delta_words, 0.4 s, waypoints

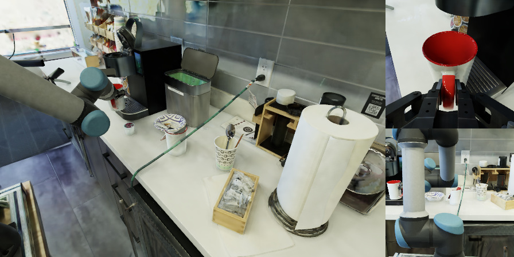R -360 408 874, -16 60 79, 98 -1 20, 17. Camera 555, 0 55 84, 100 -1 0

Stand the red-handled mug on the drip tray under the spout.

R right 5 down 4 away 44 tipaway 0 close 17
